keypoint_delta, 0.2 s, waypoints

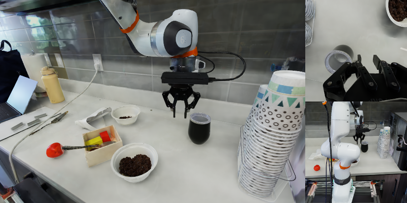R 93 288 505, -2 100 -6, -98 -1 19, 34. Camera 425, -2 41 91, 100 4 0

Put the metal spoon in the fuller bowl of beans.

R434481481501496473496499488
